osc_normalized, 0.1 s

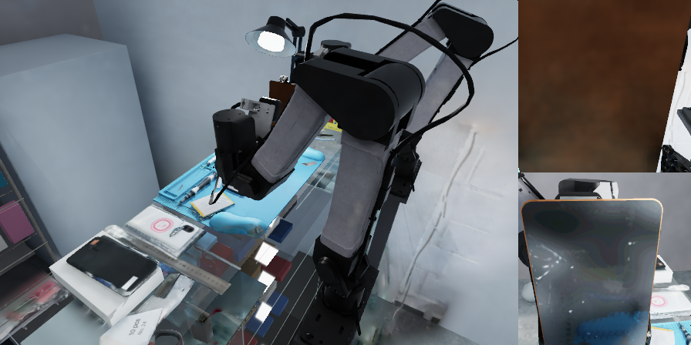R 250 -26 233, 10 99 -1, 99 -10 -2, 94. L 248 24 188, -1 -100 0, -100 1 0, 74. Camera -56 586 514, 44 -69 -57, -84 -54 0

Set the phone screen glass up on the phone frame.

[0.000, 0.000, 0.000, 0.000, 0.000, 0.000, -1.00, 0.000, 0.000, 0.000, 0.000, 0.000, 0.000, -0.36]
